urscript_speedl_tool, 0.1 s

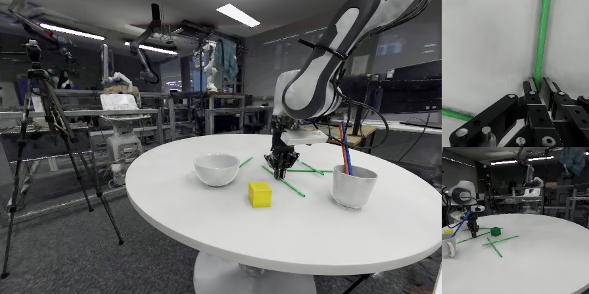R 211 258 564, 0 100 1, -96 0 -27, 13. Camera 271, 0 26 97, 100 -1 0

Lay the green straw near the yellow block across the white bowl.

speedl(in_tool([0.011, -0.002, -0.028, 0.00, 0.00, 0.00]), a=5)
rq_move(235)
